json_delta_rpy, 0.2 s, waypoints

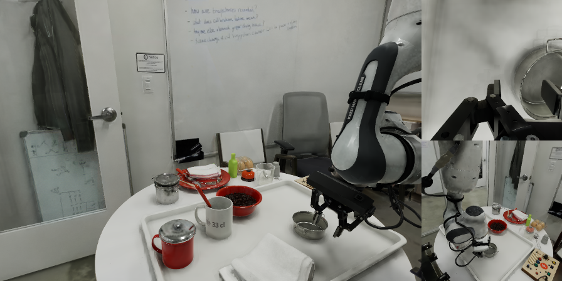R 451 -61 52, 20 6 -98, 96 18 21, 48. Camera 127 475 446, 86 -45 -25, -47 -88 -1

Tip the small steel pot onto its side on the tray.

{"arm": {"position": {"x": 3.0, "y": -4.1, "z": -11.9}, "rotation": {"roll": -1.2, "pitch": -0.2, "yaw": -0.1}}}
